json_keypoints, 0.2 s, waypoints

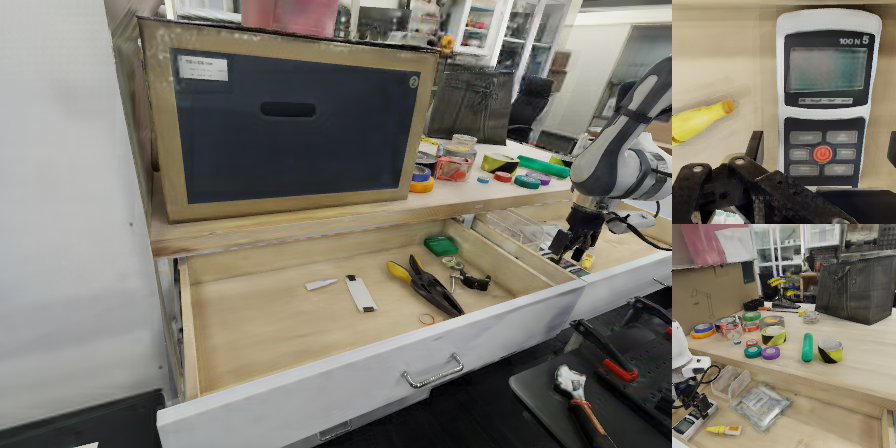R 387 -174 -119, -3 1 -100, 2 100 0, 85. Camera 33 705 311, 78 -42 -47, -43 -90 10
{"arm": {"points": [390.7, -174.6, 0.6, 386.1, -226.4, -119.6, 388.6, -121.5, -119.1]}}

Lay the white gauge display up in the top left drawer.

{"arm": {"points": [392.7, -175.8, -13.9, 391.9, -228.1, -134.0, 393.4, -123.1, -133.8]}}
